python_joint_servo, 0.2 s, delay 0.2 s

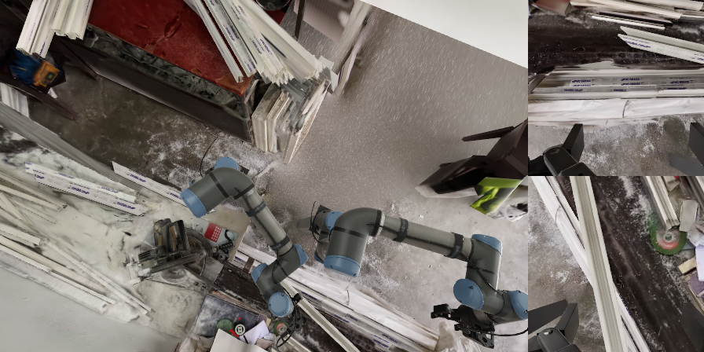R joints -27 -109 -85 -56 90 0, 445 251 259, 17 30 -94, 88 -47 1, 87. L joints 8 -84 -83 -108 61 99, 195 758 439, 48 -1 -87, 0 -100 1, 87. Camera 194 2 1518, -18 -9 -98, -45 89 0
right.servo_j([-0.477, -1.903, -1.484, -0.975, 1.564, -0.008])
right.gripper.move(0.087)
left.servo_j([0.146, -1.460, -1.456, -1.879, 1.073, 1.723])
left.gripper.move(0.087)

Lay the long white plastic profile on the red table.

right.servo_j([-0.440, -2.163, -1.319, -0.896, 1.607, -0.102])
left.servo_j([0.146, -1.461, -1.455, -1.879, 1.073, 1.723])
